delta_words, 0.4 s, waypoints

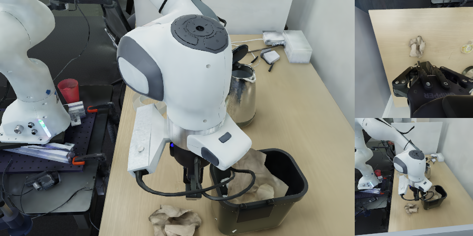R 29 503 318, -1 100 1, 2 -1 100, 27. Camera 656, 0 69 72, 100 0 0

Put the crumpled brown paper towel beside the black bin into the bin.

R left 30 down 48 near 7 cw 9 open 1
